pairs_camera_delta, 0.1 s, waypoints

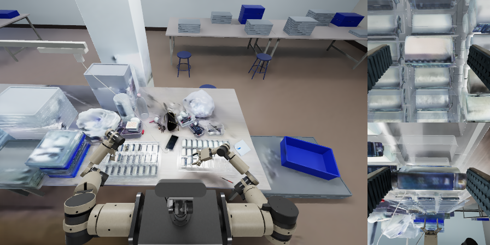R 71 301 1213, -72 42 56, -5 77 -64, 72. L -543 264 1186, -22 64 74, -1 -76 65, 75. Camera 1184, 2 -65 -76

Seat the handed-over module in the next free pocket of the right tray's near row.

R: position x=+0 y=+0 z=+0 rotation rx=+0.0 ry=+0.1 rz=+0.1 grip=-7 | L: position x=-4 y=+5 z=+5 rotation rx=-0.1 ry=+0.0 rz=+0.1 grip=+1
